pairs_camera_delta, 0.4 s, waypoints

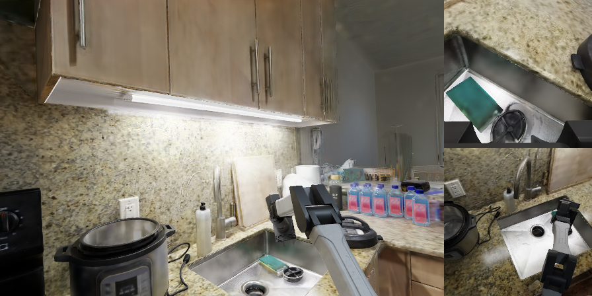R 288 413 927, 41 61 68, 91 -27 -31, 34. Camera 576, -4 -100 1

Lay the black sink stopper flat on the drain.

position x=+3 y=+40 z=-15 rotation rx=-3.4 ry=+4.1 rz=+9.7
